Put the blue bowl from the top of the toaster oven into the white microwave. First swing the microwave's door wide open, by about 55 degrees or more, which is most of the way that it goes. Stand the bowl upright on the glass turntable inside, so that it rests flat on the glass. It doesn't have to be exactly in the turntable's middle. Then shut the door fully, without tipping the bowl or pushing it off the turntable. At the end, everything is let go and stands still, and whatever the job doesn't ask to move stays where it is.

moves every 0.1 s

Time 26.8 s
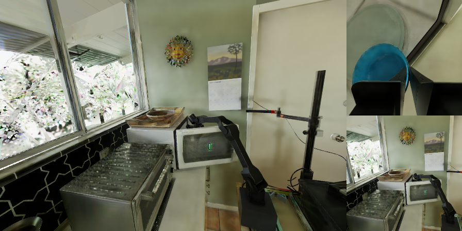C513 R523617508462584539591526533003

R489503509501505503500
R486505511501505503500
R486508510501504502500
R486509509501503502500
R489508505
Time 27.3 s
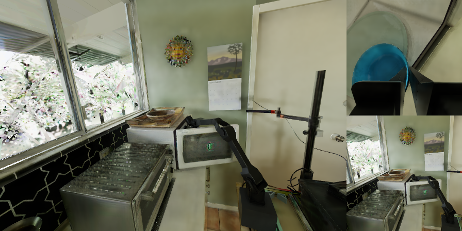C513 R517621512462582543592529527003

R494506504
R496506502
R497504502
R498502501500500500527
R499500500500500500527
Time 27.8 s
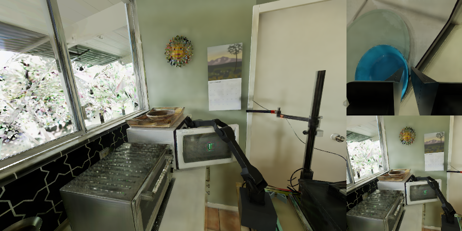C513 R515624513461582543592529527021

R499499500500500500519
hold
hold
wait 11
R503495500501499500509
R506491501501498499509
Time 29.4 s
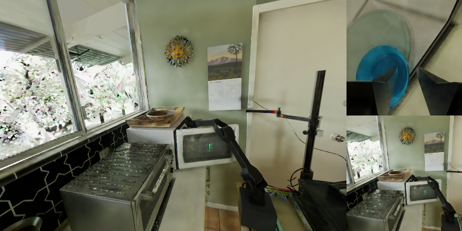C513 R515623513462582543592529527035

R509488499501496498524
R513487498502495497518
R516493495501496498524
R516498492502496498513
R517502489501495498519
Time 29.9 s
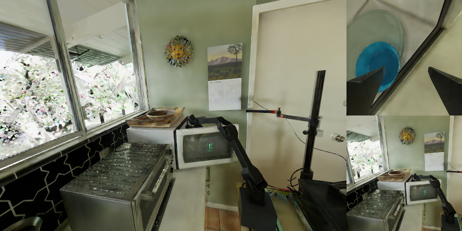C513 R523619511462582542591525534078

R517502488501496497510
R517502488501496498506
R518503490501496498500
R515507493
R512511495
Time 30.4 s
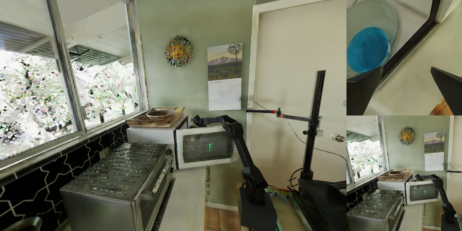C513 R532621506462583541589521540086

R501512500
R491511503
R484506504
R484503505
R483500505
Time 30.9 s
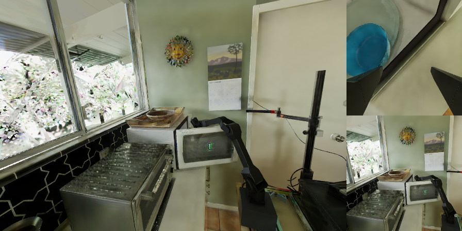C513 R527624508462583541589521540086

R484500505
R483499505
R484499505
R485499505
R486499504
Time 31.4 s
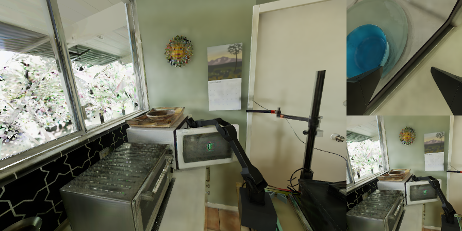C513 R519625510462583541589521540086

R488499503500500501500
R490500503
R492500502
R494500502
R496499500
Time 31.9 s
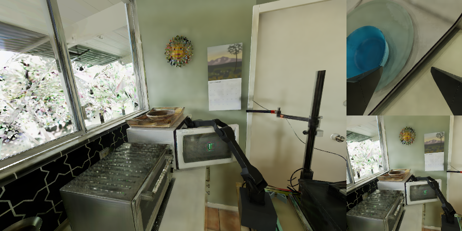C513 R515624512461583541589522540086

hold
hold
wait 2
R505497498
R508493497499500501500
R516485493498500502500
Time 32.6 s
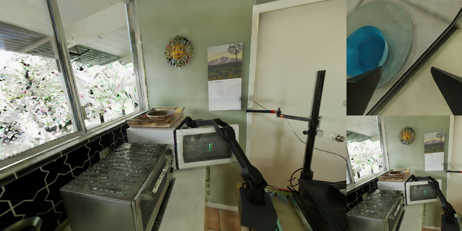C513 R517623510461583540589523539086

R522480489497500501500
R529470484499500501500
R534461481
R536453478503502501490
R536448475504503501490
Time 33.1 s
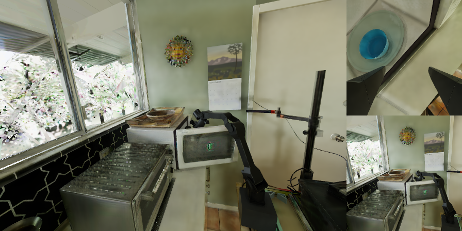C513 R532604501460582541589525538076

R534446472507504501484
R533445471509504500486
R532448469511505499478
R532450466511505499491
R532455460512504498475
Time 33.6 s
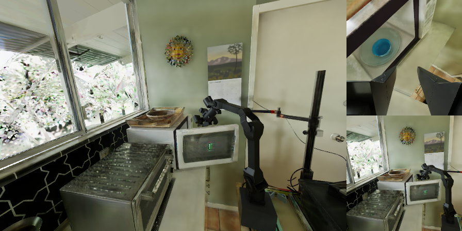C513 R548577485464574557592518535037

R534458456513503496491
R533467450514502495473
R534473447514502495490
R532485447512501495482
R530493449510501495500
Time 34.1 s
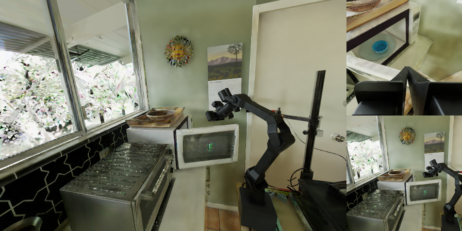C513 R563563459472562573594501535000

R524508459506501496500
R520515468504502498500
R514527483501502499500
R510533492499502499500
R506537502
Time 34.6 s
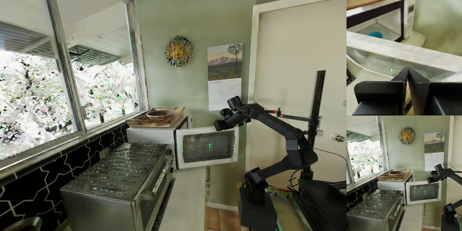C513 R571574448477560576595497531000

R503535507498500499500
R501525507
R500516505
R500507502
R500503501
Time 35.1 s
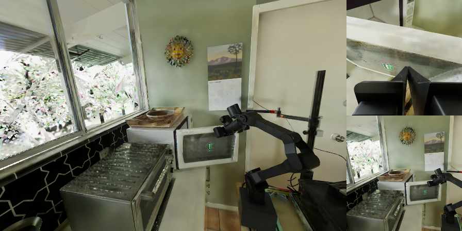C513 R572584450477562575595497531000

hold
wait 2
R500499503500499499500
R500499508500498499500
R500499510
R500499511501497500500
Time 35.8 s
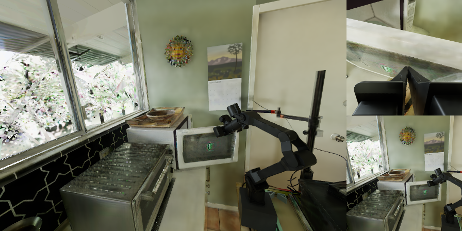C513 R572584453476562575594496534000

R499499509
R499500508500498500500
R499500508500498500500
R500500510501498500500
R498499516502496500500
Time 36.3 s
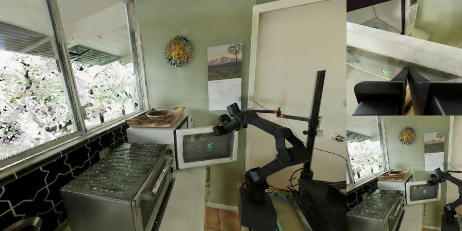C513 R572584458473561574593496537000

R497500521501494500500
R494499530502492500500
R492498537503491501500
R486497545504491501500
R482498549504492502500
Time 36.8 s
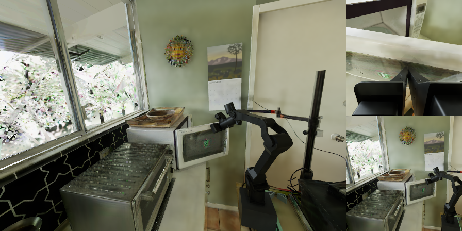C513 R568584476461558572587496550000

R477498550503494502500
R474497548503494502500
R469498545503494502500
R467497543504494503500
R462498539503494503500
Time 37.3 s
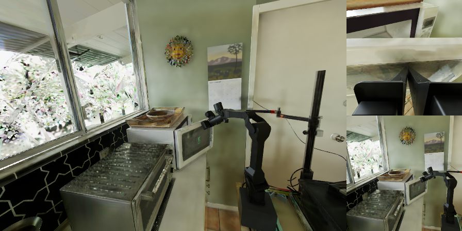C513 R554584500452552571581496558000

R460497537503494503500
R459497532503493503500
R459497528503493502500
R464498521503495502500
R470498516502496502500
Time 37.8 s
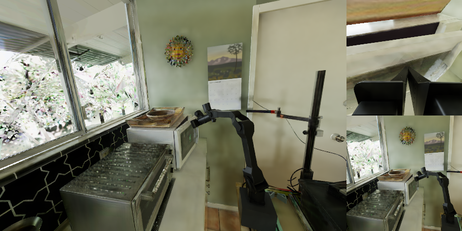C513 R535584515443547567575496566000

R478499510501497501500
R484500507501498501500
R500500500500500500500
R500500500500500500500
R496479501507498504500
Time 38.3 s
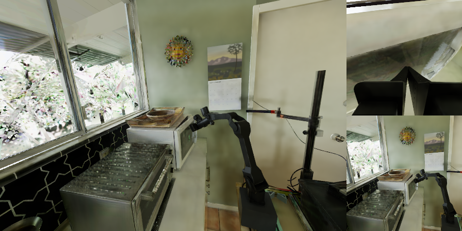C513 R536592518445553565576499565000

R496479497506498503500
R497490498503498501500
R491473497507497504500
R495475497506498503500
R497493498
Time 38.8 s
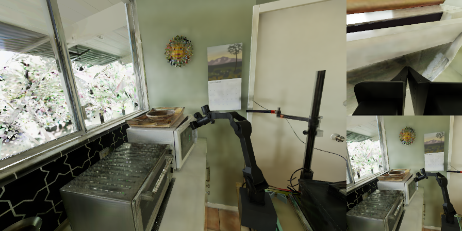C513 R536589517444550566576498565000

R496496498
R497497499
R497497499
R498497499
R498499499
hold
R496500501501499500500
R493499502502498499500
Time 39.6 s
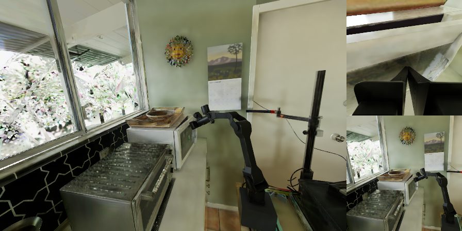C513 R535588517444549566575497566000

R491499503
R489498503
R490499503
R490499503500499500500
R495500504
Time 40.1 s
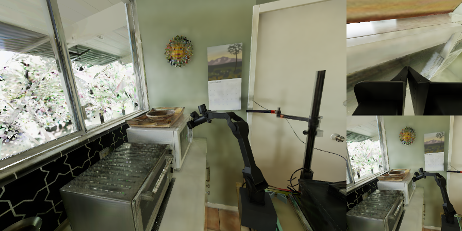C513 R529586519441547565572495569000

R498503504
R498503503499500500500
R498503504
R500503503
R501502502
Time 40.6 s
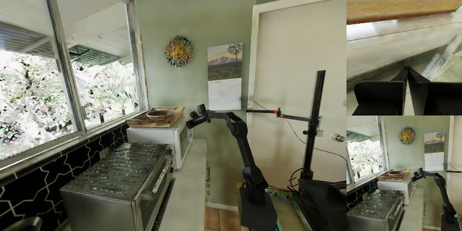C513 R527586520441548565572496569000

R501503501
R501503501
R501502501
R501503502
R501503502
R501503502
R501502502
R501502501
R502503502
R501504502
R501502502
R505501497499502500500
R510499494499503500500
R518496486499504500540
R526493481499506499540
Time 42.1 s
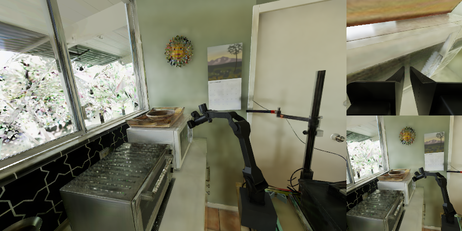C513 R531584515442548566574496567020

R529492478499507499540
R530491478500507500540
R523494483499505500538
R516498489499504499525
R508500495
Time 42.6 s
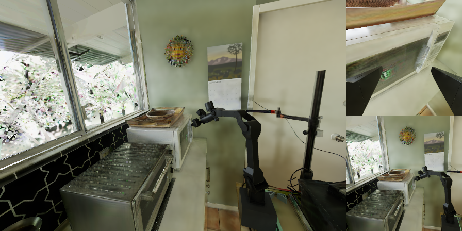C513 R540580506447548570579496562087

R504501499
R503503501
R502502500
R502502501
R502502501
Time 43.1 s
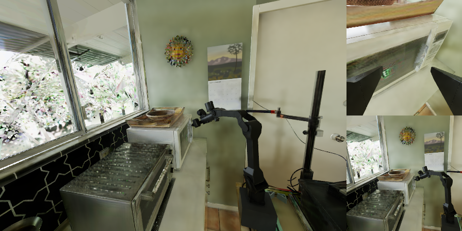C513 R541580506448548571579496561086

hold
hold
hold
hold
hold
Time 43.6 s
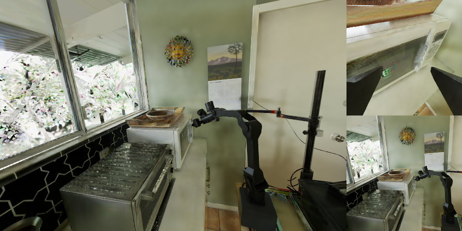C513 R541580506449548571579496561086

hold
hold
hold
hold
hold
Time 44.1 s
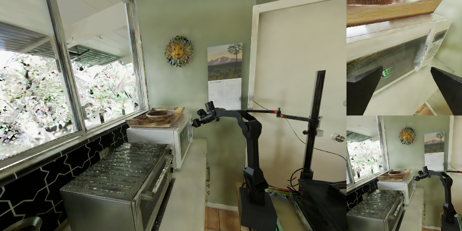C513 R541580506449548571579496561086

hold
hold
hold
hold
hold
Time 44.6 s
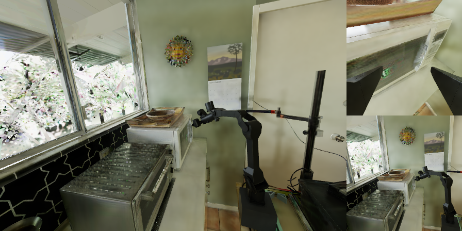C513 R541580506449548571579496561086

done
